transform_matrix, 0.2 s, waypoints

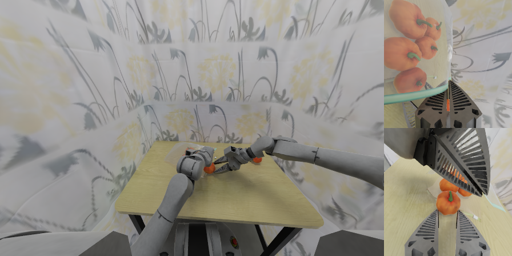R 379 -127 39, 28 62 -74, 96 -16 23, 56. L 421 -106 138, 79 -42 -44, 42 -15 89, 3. Base. Camera -126 24 593, 89 0 -46, 0 -100 -1
right matrix: -0.029 0.960 0.279 0.379 0.771 -0.156 0.618 -0.127 0.637 0.233 -0.735 0.039; gripper: 0.056
left matrix: 0.442 0.421 0.792 0.421 0.895 -0.152 -0.419 -0.106 -0.056 0.894 -0.444 0.138; gripper: 0.003
base: 0.000 0.000 0.000

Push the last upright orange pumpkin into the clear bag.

right matrix: -0.017 0.957 0.289 0.391 0.682 -0.200 0.704 -0.112 0.731 0.209 -0.649 0.038
left matrix: 0.442 0.421 0.792 0.421 0.896 -0.153 -0.418 -0.105 -0.055 0.894 -0.444 0.138; gripper: 0.000
